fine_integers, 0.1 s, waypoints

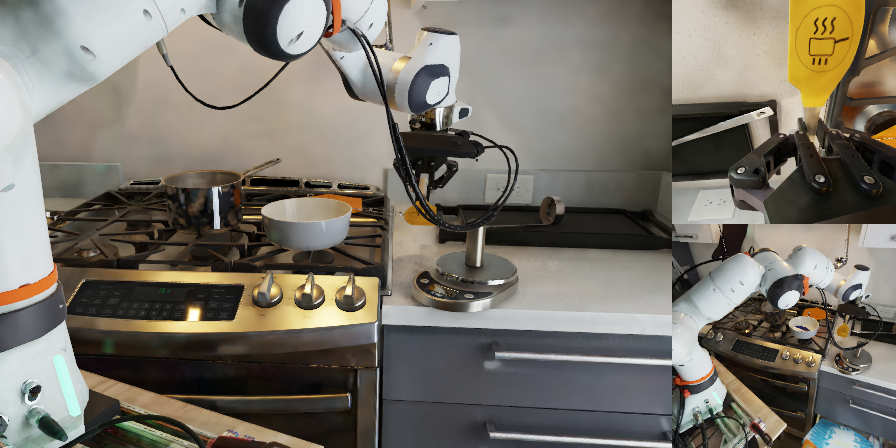R 790 -195 110, 24 13 -96, -32 95 5, 19. Camera -318 -554 414, 85 43 -30, 45 -89 -1
78953,-19528,11037,-4505,28431,1310,1857

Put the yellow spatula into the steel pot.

78190,-19073,11981,-4277,28569,1805,0
